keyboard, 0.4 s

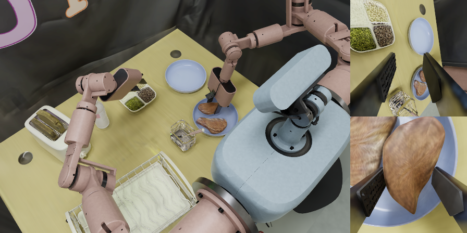R 182 1085 732, -12 99 -5, -40 0 91, 61. L -141 909 717, 41 71 57, 70 -65 31, 36. Camera 1131, 0 85 53, 100 0 0

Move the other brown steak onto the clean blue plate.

R> d1 f17 s1 x40
